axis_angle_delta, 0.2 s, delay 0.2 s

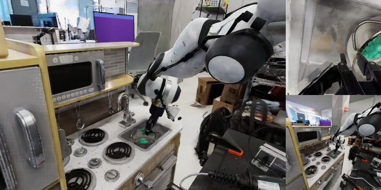R 702 -221 -15, 20 17 -96, -32 94 10, 28. Camera 231 396 492, 60 -71 -36, -75 -66 4

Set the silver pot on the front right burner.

position: -0.2 0.0 0.1; rotation: 0.13 0.99 0.09 0.3; gripper: 2.8
